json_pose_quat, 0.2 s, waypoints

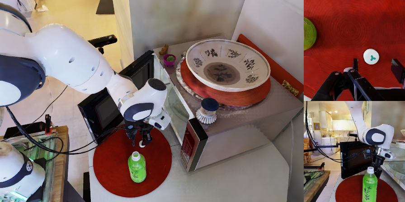R 494 70 63, -19 0 -98, 2 100 0, 59. Camera 414 -394 851, 17 64 -74, 97 -26 0
{"arm": {"position": [0.494, 0.070, 0.063], "rotation": [0.093, -0.012, -0.996, -0.001], "gripper": 0.059}}

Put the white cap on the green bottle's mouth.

{"arm": {"position": [0.492, 0.070, 0.038], "rotation": [0.090, -0.012, -0.996, -0.003]}}
